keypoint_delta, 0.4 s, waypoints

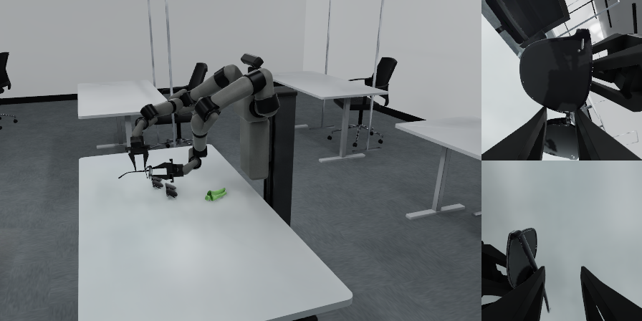R -431 652 1695, 14 88 -45, -98 5 -20, 35. L -386 682 1722, -99 1 -14, -7 -89 44, 28. Base. Camera 840, 0 34 94, 100 0 0

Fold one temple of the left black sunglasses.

R494486513505496495496500500 L501500501500505498499497502 B500500500
